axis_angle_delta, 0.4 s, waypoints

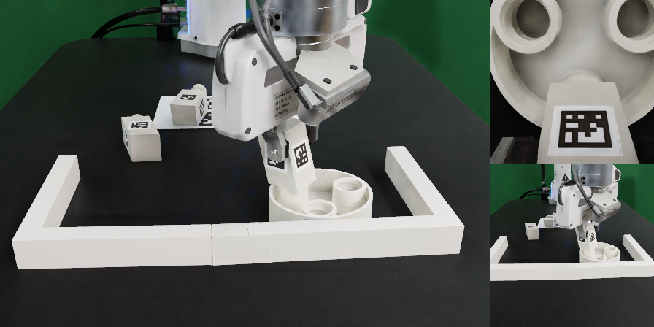R 582 22 77, 0 1 -100, 73 -68 -1, 35. Camera 1094 -73 305, -89 8 -44, 10 100 -1

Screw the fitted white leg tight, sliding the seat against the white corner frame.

position: 0.3 -0.2 0.0; rotation: -0.08 0.00 -1.00 9.0; gripper: 0.0
